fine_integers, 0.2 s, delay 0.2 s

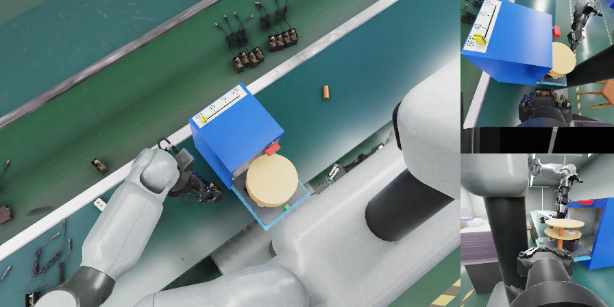R 101 -86 125, 12 96 -24, 99 -13 0, 0. L 272 155 189, -21 -39 -89, -96 -9 27, 50. Camera 89 247 1242, 22 -18 -96, -58 -81 1
10062,-8636,12532,-14913,-13126,-11676,0,27237,15532,18892,20328,-17563,1330,4960

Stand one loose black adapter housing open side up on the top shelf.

10060,-8658,12518,-14901,-13121,-11678,0,22997,14108,21084,20262,-17717,1402,3834
